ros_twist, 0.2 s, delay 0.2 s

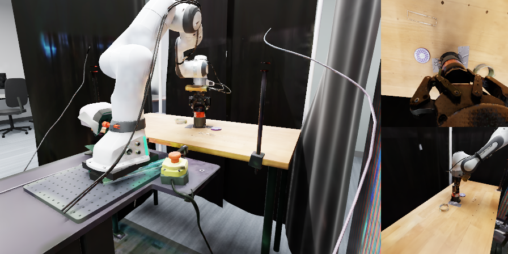R 663 113 94, -1 1 -100, -21 98 1, 72. Camera -517 -625 339, 80 55 -24, 57 -82 0

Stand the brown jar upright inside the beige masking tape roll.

twist: {linear: {x: -0.001, y: -0.002, z: 0.149}, angular: {x: 0.00, y: 0.00, z: 0.00}}
gripper: {position: 0.031}
